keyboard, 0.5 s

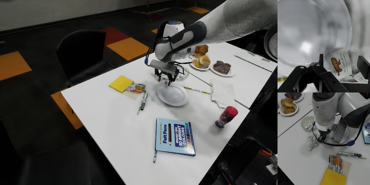R 208 574 667, 8 100 -3, -83 9 56, 62. Camera 603, 6 71 70, 100 -9 0

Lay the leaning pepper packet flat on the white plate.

> d1 f2 s1 x1
